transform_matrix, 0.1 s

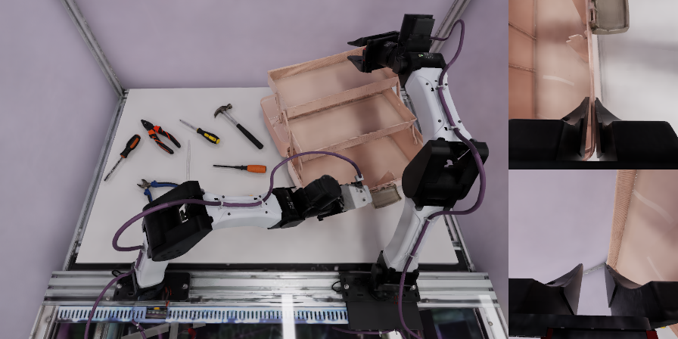R 579 -252 322, 86 26 -44, -43 -12 -90, 34. L 217 -198 102, 38 -75 -54, -92 -25 -30, 8. Camera -126 11 858, 51 2 -86, 1 -100 -2
right matrix: 0.286 -0.427 0.858 0.579 -0.958 -0.121 0.259 -0.252 -0.006 -0.896 -0.443 0.322; gripper: 0.034
left matrix: -0.086 -0.920 0.383 0.217 -0.614 -0.254 -0.747 -0.198 0.784 -0.299 -0.544 0.102; gripper: 0.008

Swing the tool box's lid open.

right matrix: 0.268 -0.405 0.874 0.575 -0.963 -0.106 0.246 -0.257 -0.007 -0.908 -0.419 0.333; gripper: 0.035
left matrix: -0.083 -0.912 0.401 0.221 -0.623 -0.266 -0.735 -0.195 0.778 -0.311 -0.546 0.100; gripper: 0.000
